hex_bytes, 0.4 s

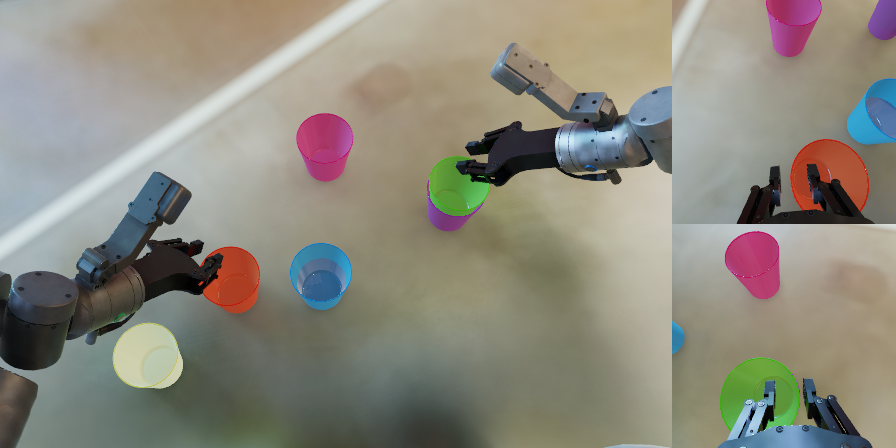R 175 783 408, -65 71 26, 48 11 87, 26. L -165 807 283, 46 72 52, 82 -11 -57, 26. Camera 905, 0 93 37, 100 0 0

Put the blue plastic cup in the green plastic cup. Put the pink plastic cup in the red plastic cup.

99A5C98088C27E07459FAA377E894181485C7F4A15
